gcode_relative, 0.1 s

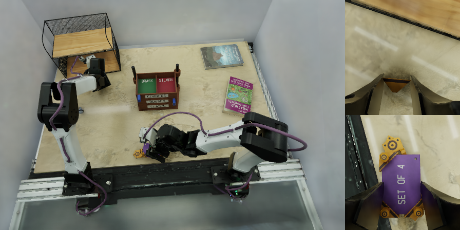R 118 30 52, 20 74 -64, 97 -26 0, 60. L 499 299 32, 63 35 -69, 45 -89 -3, 41. Camera -166 -35 902, 47 -3 -88, -8 -100 -1

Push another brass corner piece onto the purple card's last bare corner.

T1 G91 G1 X0.0 Y0.0 Z0.0 A0.0 B0.0 C0.0 S18.7
T2 G91 G1 X-7.3 Y-7.4 Z1.1 A-1.5 B3.5 C-0.5 S0.0
